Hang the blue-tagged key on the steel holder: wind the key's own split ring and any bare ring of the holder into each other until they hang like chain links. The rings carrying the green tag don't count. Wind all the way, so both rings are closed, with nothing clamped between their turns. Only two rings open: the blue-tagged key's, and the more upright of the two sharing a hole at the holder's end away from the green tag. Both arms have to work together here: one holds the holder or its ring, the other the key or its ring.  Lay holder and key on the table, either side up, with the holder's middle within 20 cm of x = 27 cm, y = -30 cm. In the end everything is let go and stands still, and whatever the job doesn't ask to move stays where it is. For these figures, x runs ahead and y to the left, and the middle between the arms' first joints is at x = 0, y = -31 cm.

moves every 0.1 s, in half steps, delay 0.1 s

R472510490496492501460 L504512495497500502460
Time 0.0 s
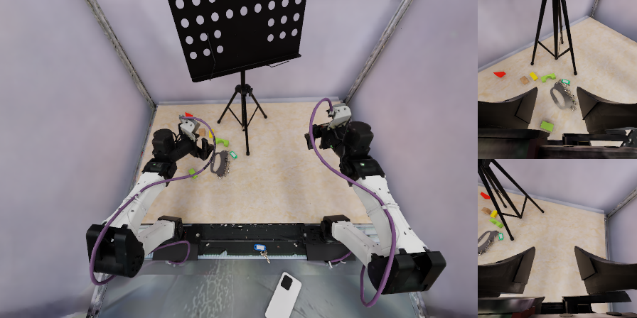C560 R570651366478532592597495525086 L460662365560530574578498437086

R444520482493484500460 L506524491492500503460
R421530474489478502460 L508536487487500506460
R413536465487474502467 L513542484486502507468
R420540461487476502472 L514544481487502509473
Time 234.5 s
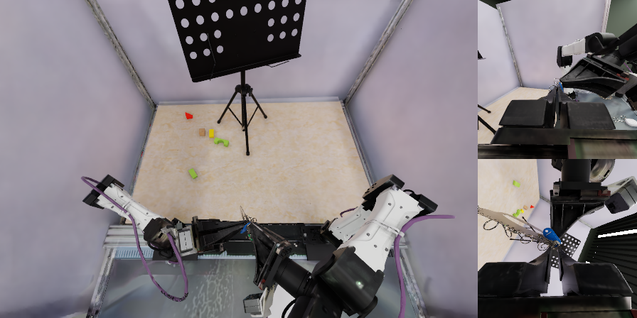C560 R502621271422527556455413481013 L499621274587454520526506404002

R498498497 L504510502501496504499
L504508502501496504499
L502508503
L501506504
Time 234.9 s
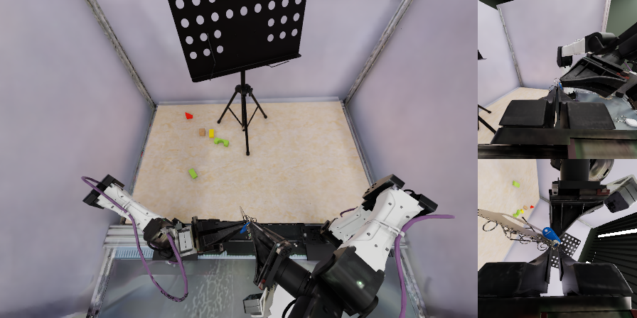C560 R502621271422527556456412481013 L499621274587454521526506404002

L501504504
L501502504
L501502502
hold
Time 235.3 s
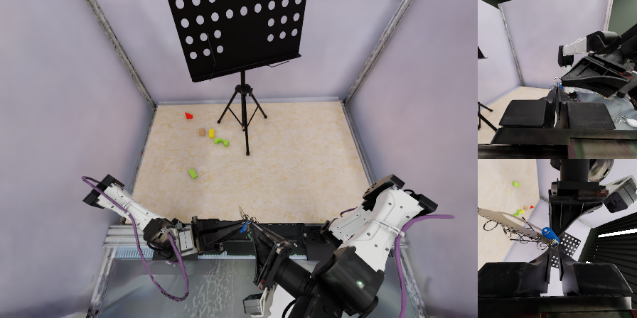C560 R502621271422527556456412481013 L499622275587455522527506404002

R504498495
R510498490
R517496489
R522494490
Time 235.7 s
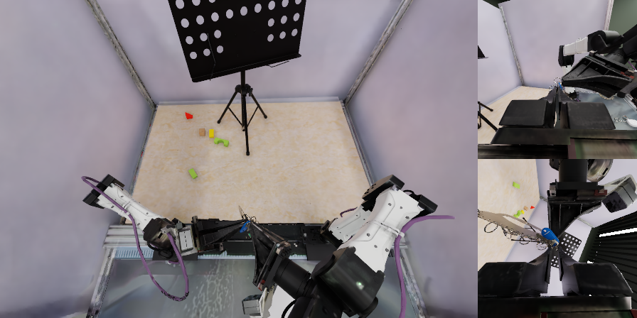C560 R502621271422527557457411483013 L499622275587455522527505404002

R524496489
R525496490
R522498493505500497500
R523498494505500497500
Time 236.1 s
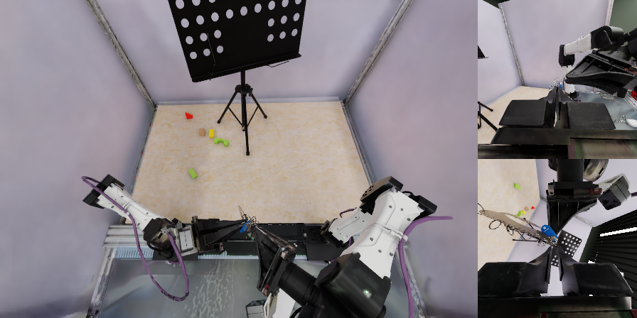C560 R504620269422527556457411484013 L499622275587455522527505404002

R523496494505500497500
R519496496508500497500
R516496499508500497500
R513498501508500497500
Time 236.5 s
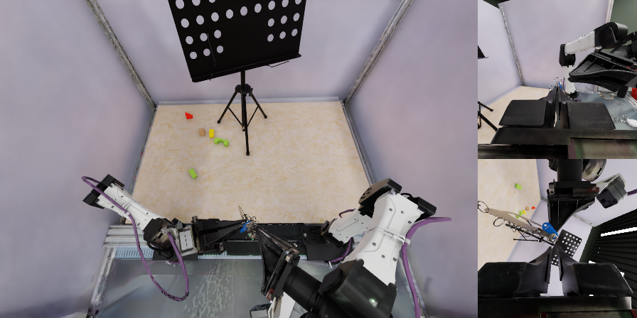C560 R506620267422527556457411484013 L499622275587455522527505404002

R509498503508500497500
R508496502506498498500
R507496500506498498500
R507498500
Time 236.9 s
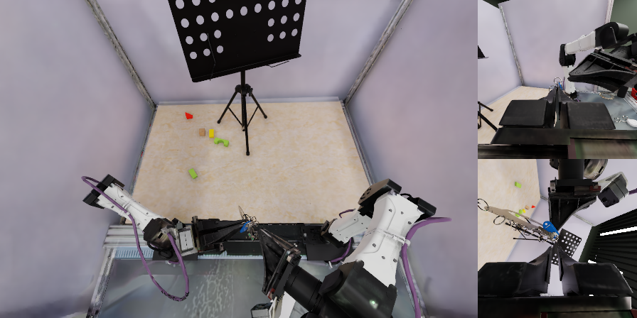C560 R507619267422527557457411483013 L499622275587455522527506404002

R506498501
R504500502
hold
hold
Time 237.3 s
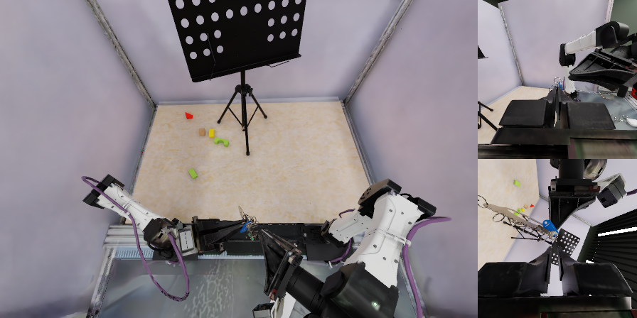C560 R507619267422526557456412481013 L499622275587455522527506404002

hold
R503498501496496498500 L499498498500504500499
R502496499492492496500 L501496497500508500499
R503492498487486492500 L499496496500512500499
R504492495483482490500 L499494491499516498499
R502494489479476488500 L495488493498518497499
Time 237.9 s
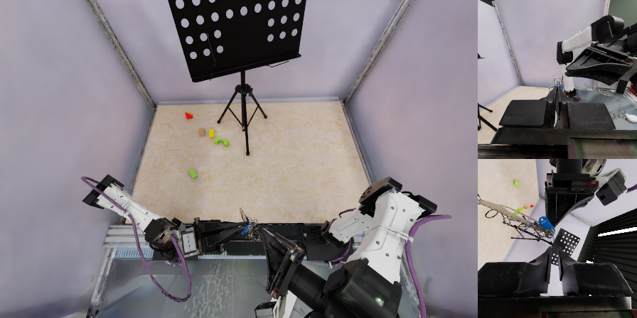C560 R509618268421528555456412482013 L500623274589457518524509403002

R500494486478474486500 L496488491498520497499
R498492482475470485500 L498488489496522498499
R495492479473468485500 L499490488496524498499
R495492479471466486500 L498492487496526498499
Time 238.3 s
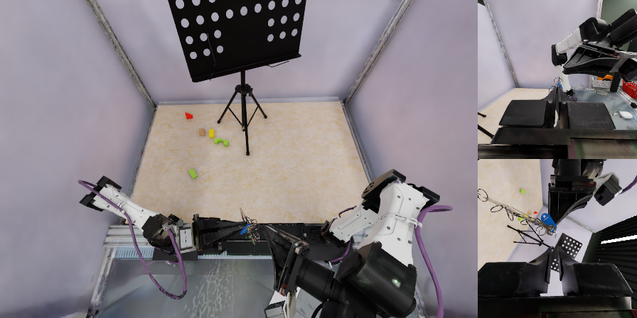C560 R510616268418535546454412485013 L500622274589457512518508402002

R494492480470464484500 L499490484496528498499
R493490478468462485500 L498490482496528498499
R491488480468462485500 L496488481496530498499
R490488478466460489500 L496488481496530498499
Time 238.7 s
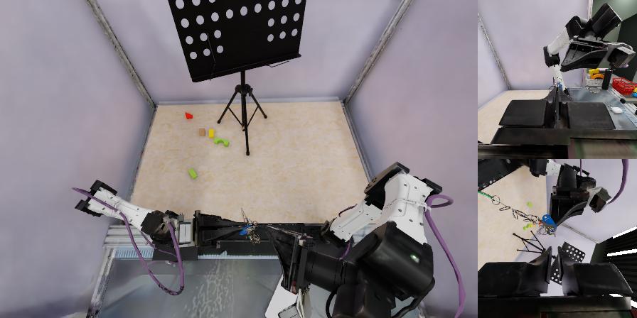C560 R511615268416544530451414489013 L500622273590457503507508401002

R490490475466458489500 L495486482496532498499
R489490474464456493500 L494484480496532498499
R487484470462454494500 L494482480495534496499
R486482466462452497500 L491482477495534496499
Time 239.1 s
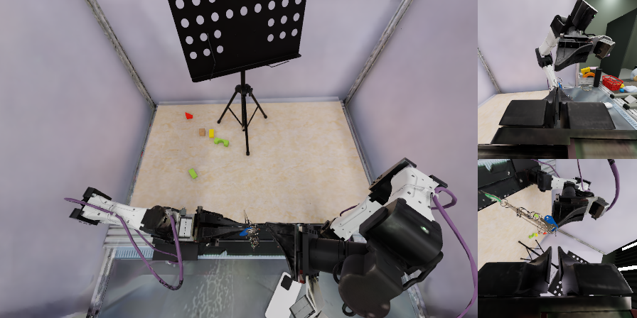C560 R512614270416553512447416496013 L500621272591459491494508400002

R484478462461450500500 L490482478495534496499
R483478458461448503500 L490480478495534496499
R483474458460446505500 L490478478494534495499
R483472454459444511500 L491476480494534495499
